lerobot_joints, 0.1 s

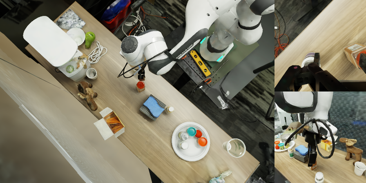R joints 5 3 -23 -130 5 124 15, 459 -126 144, -15 12 -98, 59 81 1, 63. Camera 677 96 1165, -12 -15 -98, -78 62 0
{"j1.pos": 5.4, "j2.pos": 3.2, "j3.pos": -22.6, "j4.pos": -130.5, "j5.pos": 5.4, "j6.pos": 123.7, "j7.pos": 15.1, "grip.pos": 76}

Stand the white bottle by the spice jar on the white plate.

{"j1.pos": 3.2, "j2.pos": 7.2, "j3.pos": -24.1, "j4.pos": -126.0, "j5.pos": 5.9, "j6.pos": 121.9, "j7.pos": 10.7, "grip.pos": 76}
